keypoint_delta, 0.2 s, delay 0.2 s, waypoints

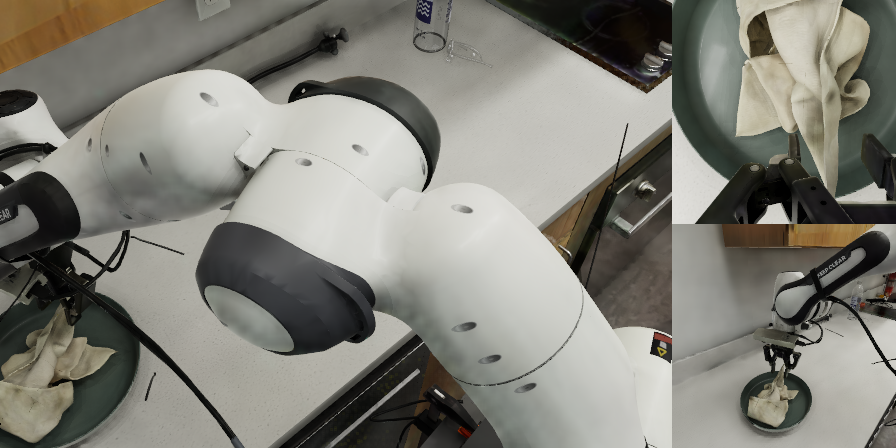R -390 836 516, -10 98 -15, -89 -2 46, 50. Camera 1113, 0 78 63, 100 0 0

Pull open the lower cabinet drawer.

R590460530500500500500500500
